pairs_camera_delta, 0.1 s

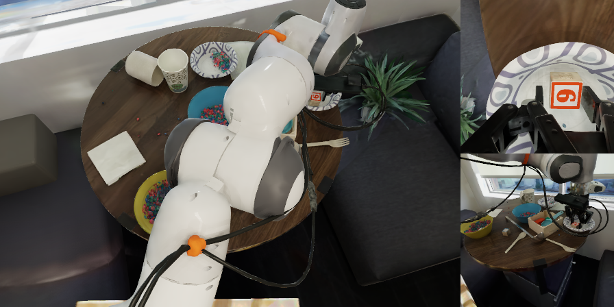R 255 -171 1023, 1 45 89, -100 -8 5, 46. Camera 861, 0 -45 -89

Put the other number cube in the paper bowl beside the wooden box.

position x=-1 y=-2 z=-6 rotation rx=-0.1 ry=+0.0 rz=+0.1 grip=+1
